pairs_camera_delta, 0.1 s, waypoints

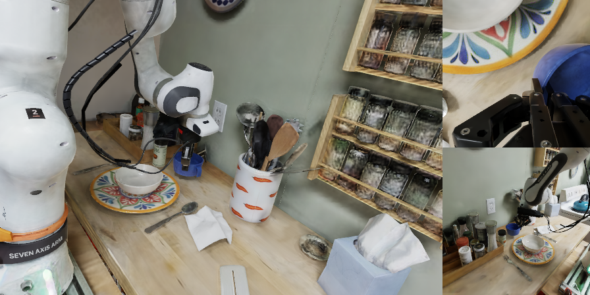R -120 63 949, -19 82 53, 4 -54 84, 6. Camera 513, 18 -91 -38

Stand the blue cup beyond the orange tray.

position x=-1 y=+23 z=+22 rotation rx=+0.7 ry=-1.8 rz=-0.1 grip=-6
